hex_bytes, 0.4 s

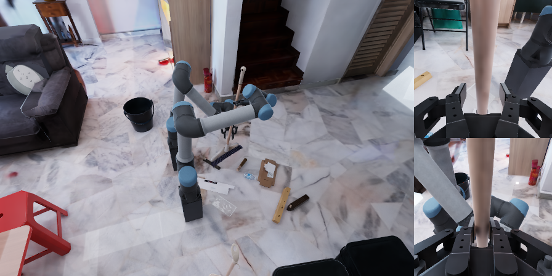R 196 857 1136, -54 53 65, 81 12 58, 18. L 167 1171 1116, -4 47 -88, -99 -10 -1, 48. Camera 1653, 0 73 69, 100 0 0

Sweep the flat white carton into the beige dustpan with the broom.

800800800800800800FEA80E8017F8802812802FAB
